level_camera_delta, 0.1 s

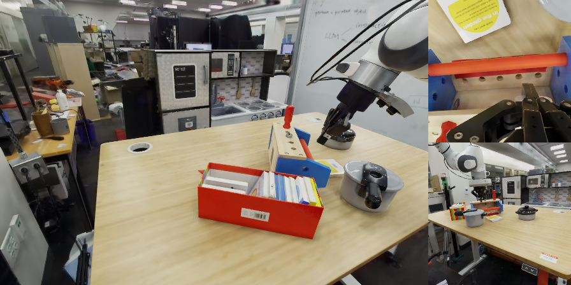R 319 253 537, -32 94 10, -30 0 -96, 1. Camera 392, 1 45 89, 100 -2 0

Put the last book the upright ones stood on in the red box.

R517505513503494504500
